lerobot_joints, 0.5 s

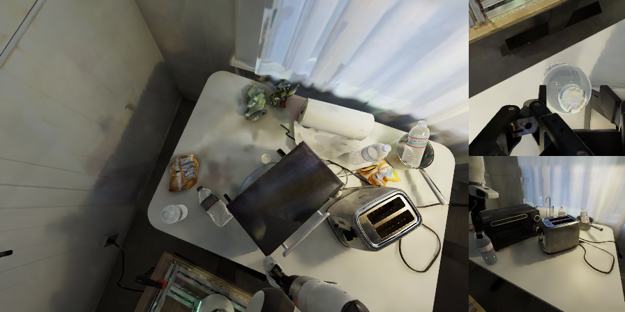R joints -11 -34 -13 -162 -9 116 7, 250 -109 190, -21 8 -97, 38 92 0, 58. Camera 415 122 898, 19 10 -98, 43 -90 -1
{"j1.pos": -10.7, "j2.pos": -33.9, "j3.pos": -13.2, "j4.pos": -161.5, "j5.pos": -8.6, "j6.pos": 115.7, "j7.pos": 6.6, "grip.pos": 66}

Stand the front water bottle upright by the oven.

{"j1.pos": -4.6, "j2.pos": -39.5, "j3.pos": -6.1, "j4.pos": -156.1, "j5.pos": -3.3, "j6.pos": 103.8, "j7.pos": 8.6, "grip.pos": 65}
